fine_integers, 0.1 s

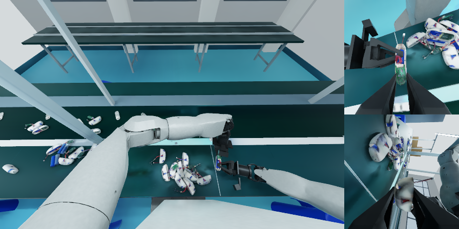R 288 -218 89, 24 95 -21, 0 22 98, 37. L 344 -219 125, -51 1 -86, 28 95 -15, 22. Base. Head 0 54. Camera 160 59 791, 58 0 -81, 0 -100 0
28819,-21769,8926,2300,22956,18392,3744,34350,-21875,12460,-4190,-25803,944,2225,0,0,0,0,9499

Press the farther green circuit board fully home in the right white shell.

29034,-21755,9299,2240,22722,18506,0,34165,-21871,12632,-4189,-25711,978,3376,0,0,0,0,9508
